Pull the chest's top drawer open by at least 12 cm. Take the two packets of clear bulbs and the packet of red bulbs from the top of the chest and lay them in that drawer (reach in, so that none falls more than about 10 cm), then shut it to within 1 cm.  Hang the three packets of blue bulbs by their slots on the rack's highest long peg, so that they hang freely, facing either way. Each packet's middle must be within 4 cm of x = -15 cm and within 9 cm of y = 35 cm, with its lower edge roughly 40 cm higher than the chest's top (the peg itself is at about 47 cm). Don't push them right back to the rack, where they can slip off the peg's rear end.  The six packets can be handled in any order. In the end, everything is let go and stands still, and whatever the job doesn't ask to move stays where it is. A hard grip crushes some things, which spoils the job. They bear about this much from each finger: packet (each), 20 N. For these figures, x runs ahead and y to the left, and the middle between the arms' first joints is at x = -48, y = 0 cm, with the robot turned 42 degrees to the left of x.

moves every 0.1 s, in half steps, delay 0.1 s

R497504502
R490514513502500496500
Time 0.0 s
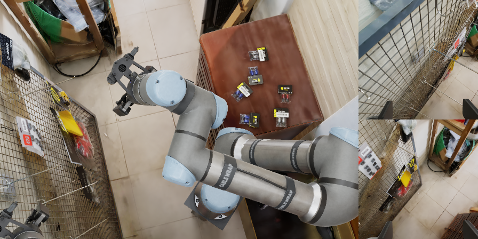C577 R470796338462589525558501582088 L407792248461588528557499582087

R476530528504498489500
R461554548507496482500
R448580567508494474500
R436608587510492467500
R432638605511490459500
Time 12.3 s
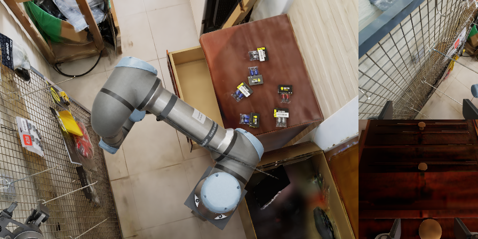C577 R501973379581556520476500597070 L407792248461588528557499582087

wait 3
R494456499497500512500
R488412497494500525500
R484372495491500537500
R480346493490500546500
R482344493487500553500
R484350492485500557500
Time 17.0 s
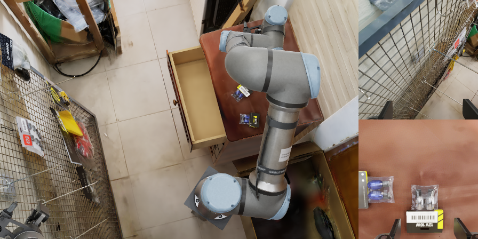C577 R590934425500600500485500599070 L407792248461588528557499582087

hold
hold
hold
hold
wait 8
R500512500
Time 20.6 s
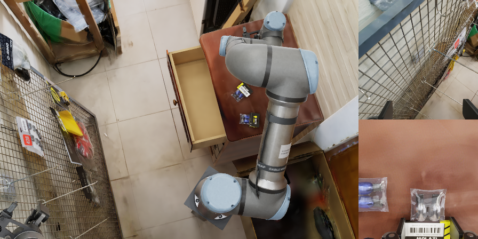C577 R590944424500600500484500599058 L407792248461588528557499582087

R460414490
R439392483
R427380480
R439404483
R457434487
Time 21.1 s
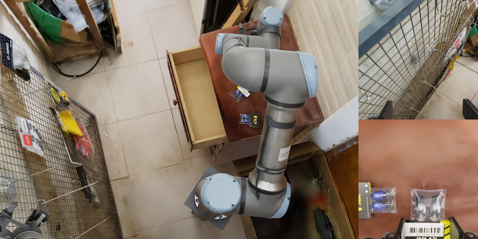C577 R584931423500600500484500599058 L407792248461588528557499582087

R475462494
R488480497
R493490498
R497494500
R499496498
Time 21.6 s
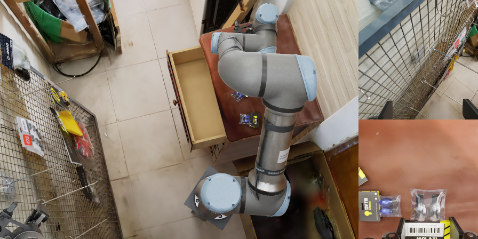C577 R580925422500600500484500599058 L407792248461588528557499582087

hold
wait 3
R473508501
R401524495500496500500
R306544480500492500500
R220562453500488500500
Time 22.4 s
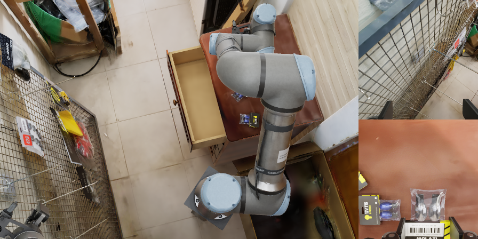C577 R576926422500600500484500599058 L407792248461588528557499582087

R258556454500490500500
R234560426499488498500
R310544439499492498500
R309542425499492498500
R344534431500492500500
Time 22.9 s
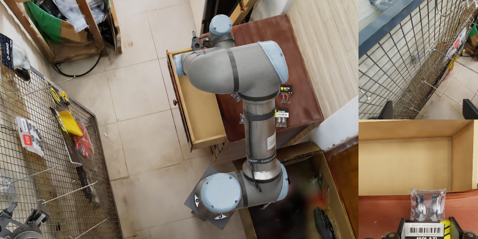C577 R539933414500600500478500598058 L407792248461588528557499582087

R386526446
R429518463
R461512479
R481506489
R492504493
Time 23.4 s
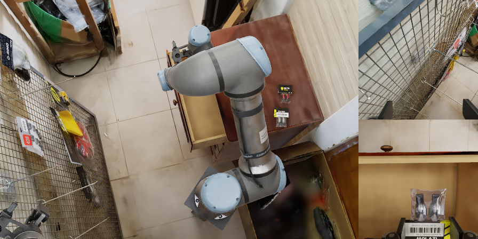C577 R523937407500600500475500597058 L407792248461588528557499582087

R496504495
R499504498
hold
hold
hold
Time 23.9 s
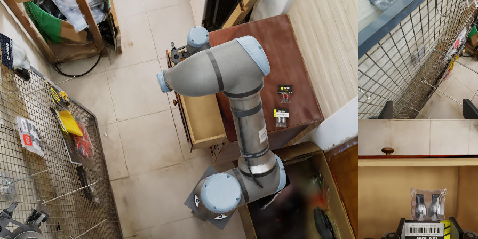C577 R522937407500600500475500597058 L407792248461588528557499582087

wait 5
R500518503
R496568511
R493638518
R494708515
R498756504
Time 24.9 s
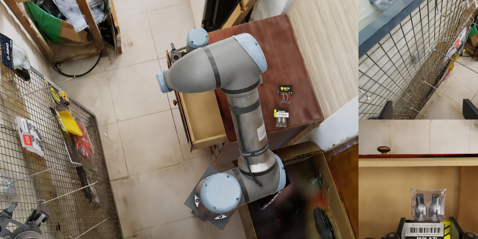C577 R521945408500600500475500597058 L407792248461588528557499582087

R500710497
R505704486
R507662482
R505616484
R505574486
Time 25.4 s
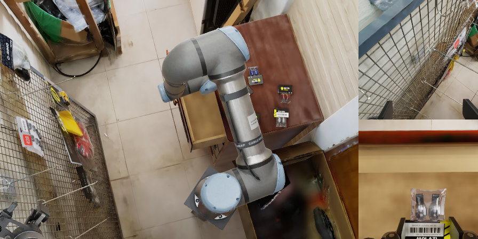C577 R521976408500600500475500597058 L407792248461588528557499582087

R504540492
R502520496
R500508497
R499504498
hold
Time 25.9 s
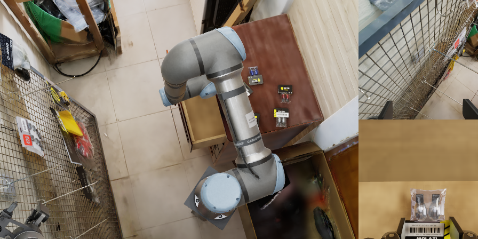C577 R522983407500600500475500597058 L407792248461588528557499582087

hold
hold
hold
R500498500500500500512
R500498500500500500512
R500498500500500500512
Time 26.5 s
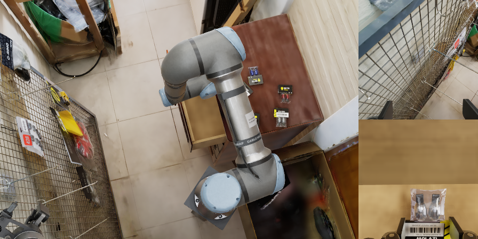C577 R522983407500600500475500597058 L407792248461588528557499582087

R500500500500500500512
hold
hold
hold
hold
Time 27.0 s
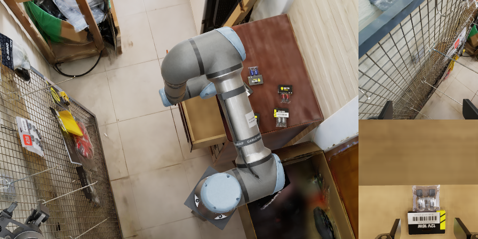C577 R522983407500600500475500597070 L407792248461588528557499582087

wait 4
R500452500
R500404500
R500360500
R500330500
R502316499
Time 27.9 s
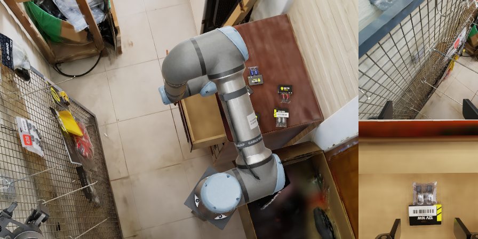C577 R522974407500600500475500597070 L407792248461588528557499582087

R502356499
R503354498
R517354489
R533342480
R531374481
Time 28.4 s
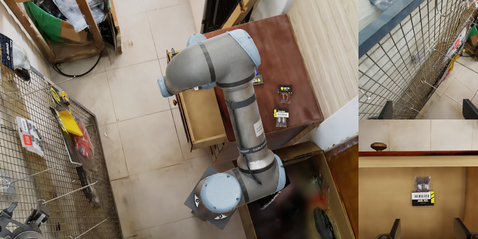C577 R522950407500600500475500597070 L407792248461588528557499582087

R526412485
R517450489
R511476494
R506490498
R504496499
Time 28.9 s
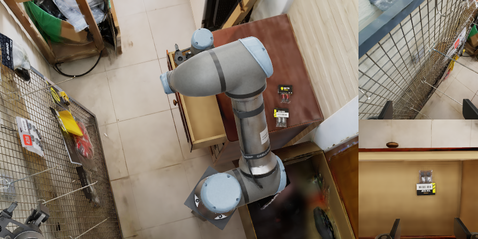C577 R525937405500600500475500597070 L407792248461588528557499582087

hold
hold
R498504501
R498504501
R498504501
R498504501
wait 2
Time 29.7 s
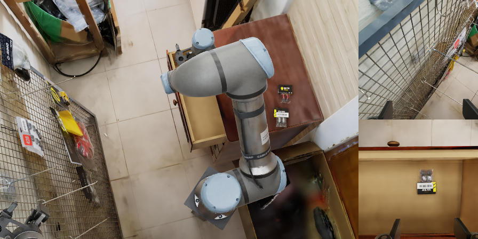C577 R526937404500600500475500597070 L407792248461588528557499582087

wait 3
R506498498500504500500
R528498497500516500500
R561498491500532500500
R602496482500552500500
R642496472500574500500
R677494458500592500500
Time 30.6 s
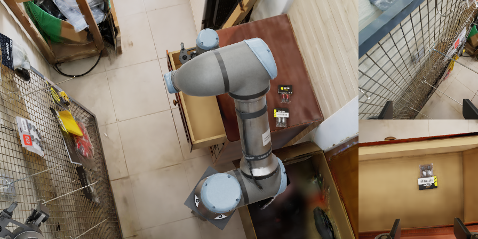C577 R532937404500600500487500599070 L407792248461588528557499582087

R703494443500610500500
R723492423500624500500
R734492404500634500500
R736492384500640500500
R679492405500608500500
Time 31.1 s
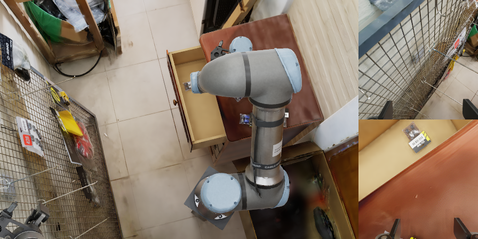C577 R562936395500600500543500590070 L407792248461588528557499582087

R674492395500608500500
R665492384500610500500
R667492370500616500500
R661492359500620500500
R645492361500614500500
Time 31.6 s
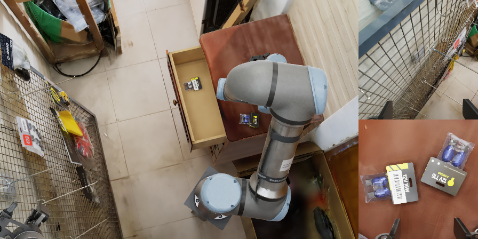C577 R590935379500600500587500550070 L407792248461588528557499582087

R623492371500602500500
R597494390500584500500
R570494417500560500500
R543496444500540500500
R524496466500522500500
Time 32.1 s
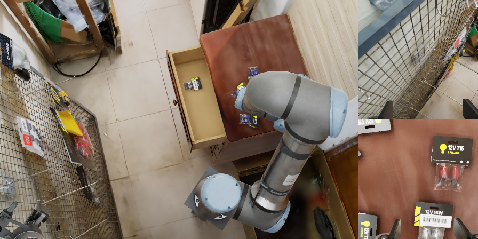C577 R607934361500600500600500502070 L407792248461588528557499582087

R513498480500512500500
R507498490
R504498495
R502498496
hold
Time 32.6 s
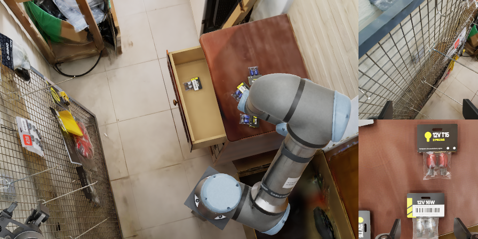C577 R609934358500600500600500495070 L407792248461588528557499582087

hold
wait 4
R500514503
R500526503
R500536503
R499544506
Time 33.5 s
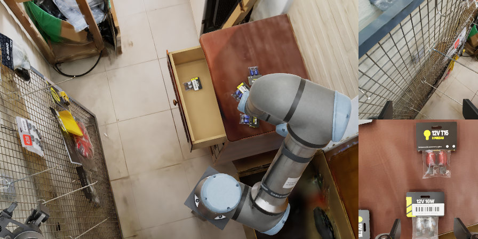C577 R609935358500600500600500495070 L407792248461588528557499582087

R499548506
R499550506
R499540506
R499532506
R498524504
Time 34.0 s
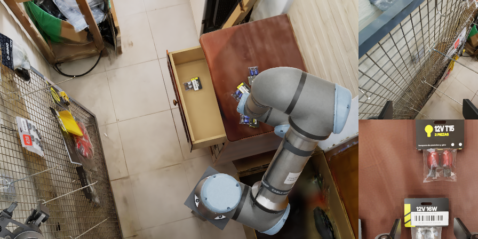C577 R609941358500600500600500495070 L407792248461588528557499582087

R500516503500498500488
R500510503500498500488
R500506503500498500488
R500504503
hold
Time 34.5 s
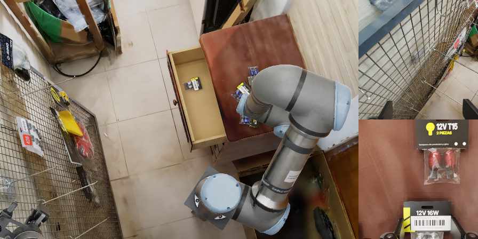C577 R609944358500600500600500495059 L407792248461588528557499582087

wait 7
R499484498
R496468498
R471438492
R443412485
R420394478
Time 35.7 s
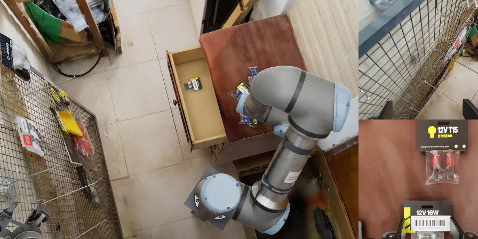C577 R608940358500600500600500496058 L407792248461588528557499582087

R405382475
R395378472
R391374470
R416406476
R443436481
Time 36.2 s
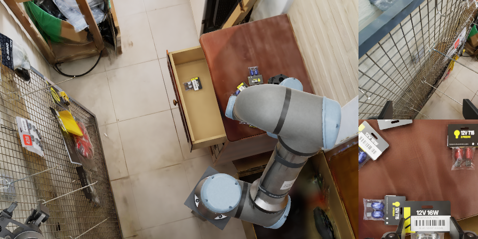C577 R594923355500600500600500496058 L407792248461588528557499582087

R467464487
R484482492
R494492495
R498496497
hold
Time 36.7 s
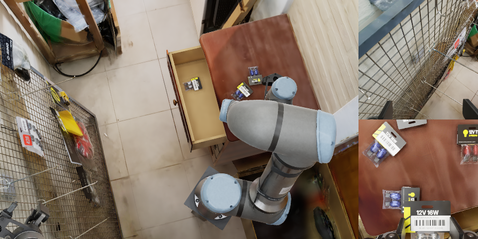C577 R589917354500600500600500496058 L407792248461588528557499582087

hold
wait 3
R497504502500498500500
R486508508500486500500
R468514517500470500500
R445522527500448500500
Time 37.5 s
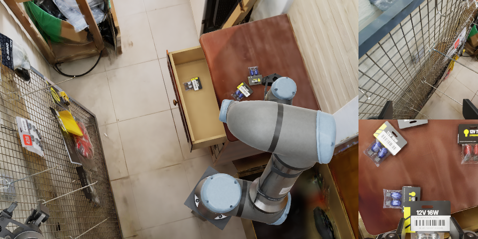C577 R588917354500600500600500497058 L407792248461588528557499582087

R420532534500426500500
R398538541500408500500
R378546541500390500500
R362550540500376500500
R350554534500366500500
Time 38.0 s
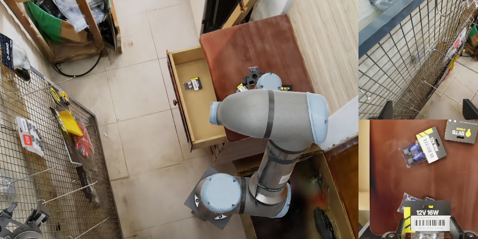C577 R576922359500600500593500536058 L407792248461588528557499582087

R344554526500360500500
R339554517500358500500
R342554508500358500500
R348552498500362500500
R357548491500370500500
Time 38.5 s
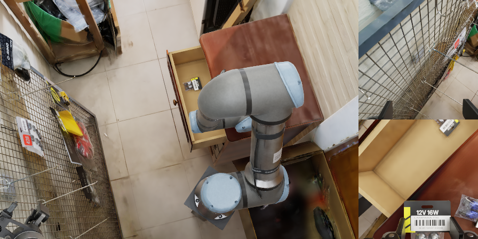C577 R553930363500600500546500589058 L407792248461588528557499582087

R371542486500382500500
R389536484500398500500
R411528482500416500500
R436522486500438500500
R459514489500460500500
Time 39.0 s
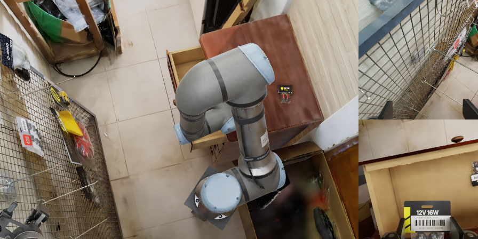C577 R535936361500600500489500599058 L407792248461588528557499582087

R477508493500476500500
R488504497500488500500
R493502498
hold
hold
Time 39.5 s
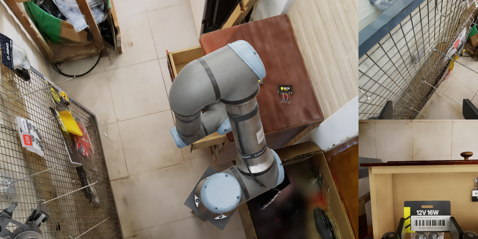C577 R531937360500600500476500597058 L407792248461588528557499582087

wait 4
R500508503
R496534511
R492570519
R486614528
R488656527
R492690519
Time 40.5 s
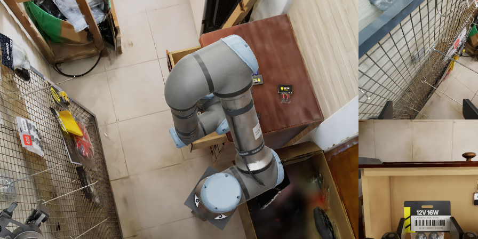C577 R529944362500600500475500597058 L407792248461588528557499582087

R500708503
R507708487
R515688476
R515646473
R513598480
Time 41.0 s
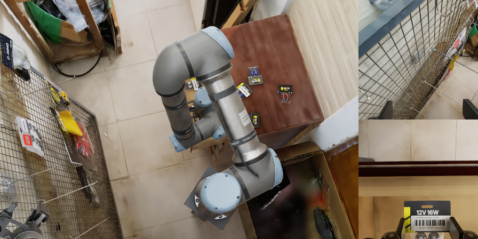C577 R529973362500600500475500597058 L407792248461588528557499582087

R507558487
R504530495
R502514499
R501506502
hold
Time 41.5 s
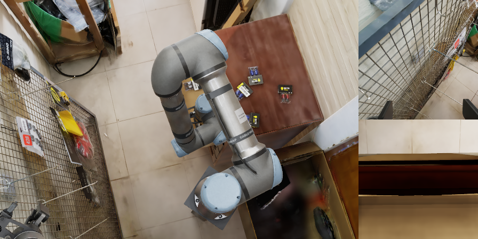C577 R530983360500600500475500597058 L407792248461588528557499582087

hold
hold
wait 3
R500498500500500500512
R500498500500500500512
R500498500500500500512
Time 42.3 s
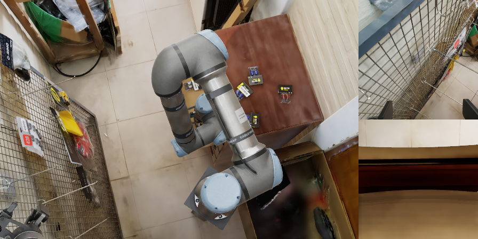C577 R531983360500600500476500597058 L407792248461588528557499582087

R500498500500500500512
hold
hold
hold
hold
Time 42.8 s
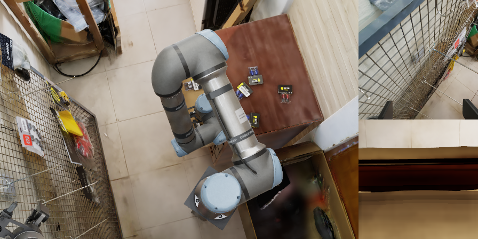C577 R531983360500600500476500597070 L407792248461588528557499582087

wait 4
R500462500
R500422500
R500384500
R500358500
R499346498
